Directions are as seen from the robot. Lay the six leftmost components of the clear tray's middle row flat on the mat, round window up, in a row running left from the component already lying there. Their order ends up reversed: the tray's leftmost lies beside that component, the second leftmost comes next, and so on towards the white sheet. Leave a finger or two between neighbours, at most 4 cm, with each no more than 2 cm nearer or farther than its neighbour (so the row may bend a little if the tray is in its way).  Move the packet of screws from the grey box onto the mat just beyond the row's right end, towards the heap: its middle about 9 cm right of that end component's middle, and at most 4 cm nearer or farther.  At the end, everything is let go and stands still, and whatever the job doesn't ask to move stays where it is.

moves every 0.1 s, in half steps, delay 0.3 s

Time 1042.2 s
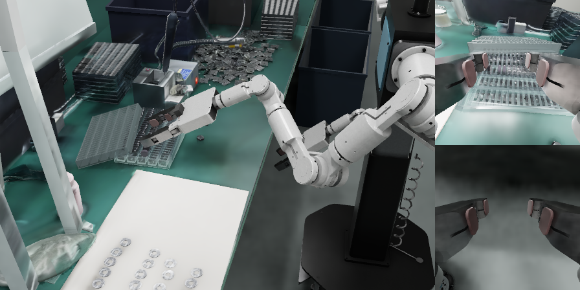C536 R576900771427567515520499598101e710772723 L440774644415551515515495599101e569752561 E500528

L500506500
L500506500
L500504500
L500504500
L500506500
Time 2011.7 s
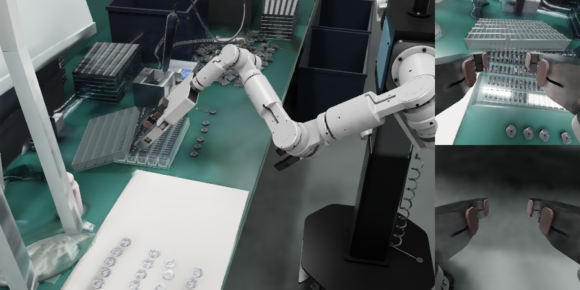C536 R576900771427567515519499598101e710772723 L437774639433574509510497599101e553724566 E500528

L502492498502500512500
L506496497503500516500
L505500493503500516500
L507504495501500514500
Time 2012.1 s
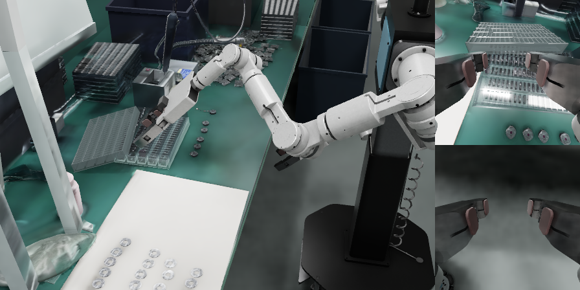C536 R576900771427567515520499598101e710772723 L436772639430571510511496599101e553727564 E500528

L505502497501500514500
L506504497502500512500e529548494
L503504495502500508500e529544502
L504510497501500506500
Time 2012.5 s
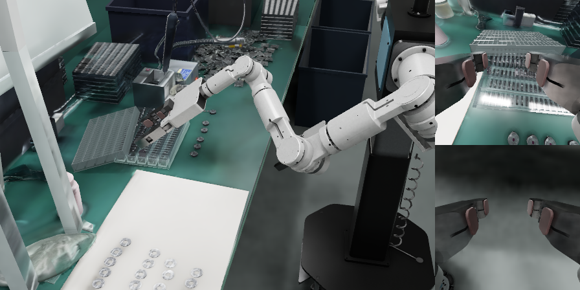C536 R576900771427567515520499598101e710772723 L437771638422562511511496599101e557736559 E500528

L506508499502500508500
L502502498
L502506500e509512504
Le508508509
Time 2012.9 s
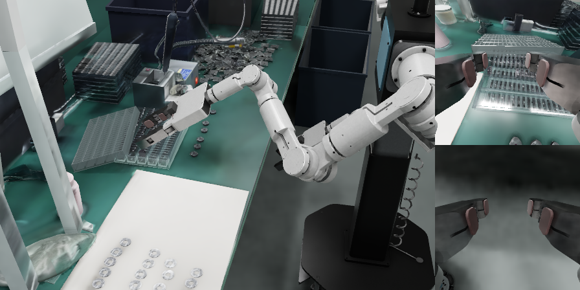C536 R576900771427567515519499598101e710772723 L438771637418556511511496599101e561743558 E500528

hold
hold
hold
hold
